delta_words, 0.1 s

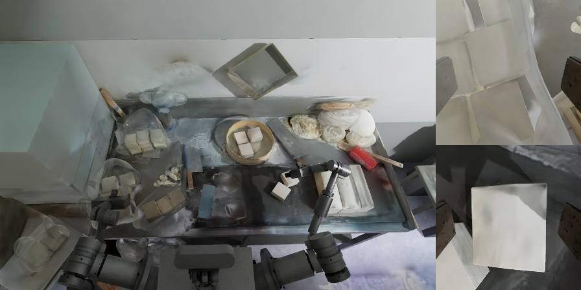R 442 1301 613, -32 90 28, 91 21 35, 77. L -489 1252 453, -4 84 54, 100 1 5, 78. Camera 1400, 1 85 52, 100 -1 0

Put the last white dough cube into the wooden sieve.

R left 1 down 9 near 2 tipaway 0 open 1 L tipaway 0
